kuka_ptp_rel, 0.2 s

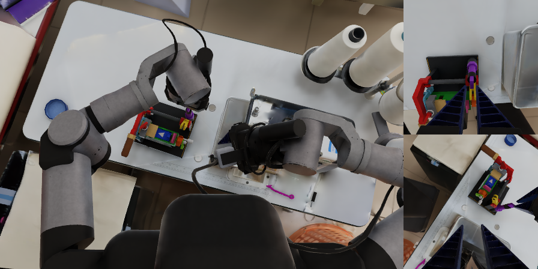R joints -53 -70 52 -133 -82 57 -128, 275 -56 240, 2 58 -81, 94 27 22, 31. L joints -76 28 -60 -73 69 90 52, 415 39 165, 5 -2 -100, -37 -93 0, 18. Camera 145 -1 1159, 18 0 -98, 0 -100 0

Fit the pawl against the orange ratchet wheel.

R: GRIP(31.5)
L: PTP_REL {A1 -0.01, A2 0.00, A3 0.01, A4 -0.04, A5 0.00, A6 0.05, A7 -0.03}
L: GRIP(19.1)
